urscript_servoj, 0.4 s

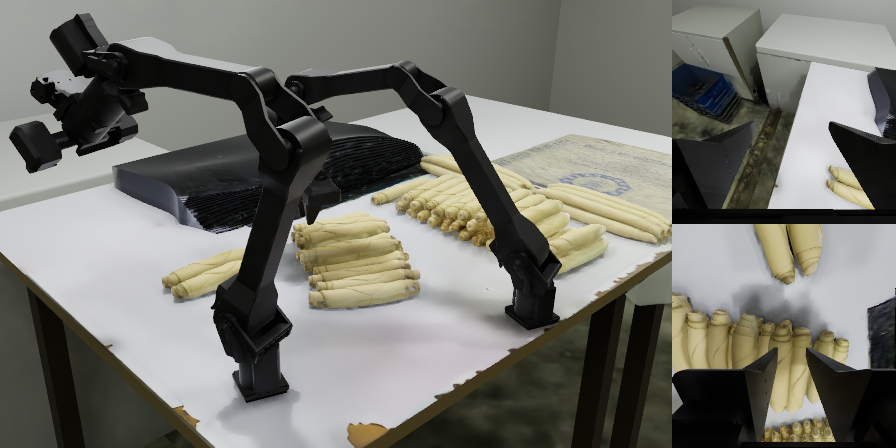R joints 37 126 113 -75 3 -54, 355 21 92, 6 -1 -100, 100 1 6, 32. L joints 36 70 73 -44 0 0, 286 438 277, 61 45 -65, 59 -80 0, 86. Camera -811 461 604, 85 -36 -39, -39 -92 0
servoj([0.6414, 2.1920, 1.9689, -1.3085, 0.0506, -0.9449]) # right
rq_move(159) # right
servoj([0.6310, 1.2205, 1.2790, -0.7637, 0.0005, -0.0077]) # left
rq_move(0) # left

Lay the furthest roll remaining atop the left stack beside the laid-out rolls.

servoj([0.4406, 2.1703, 1.8850, -1.3060, 0.0148, -1.0789]) # right
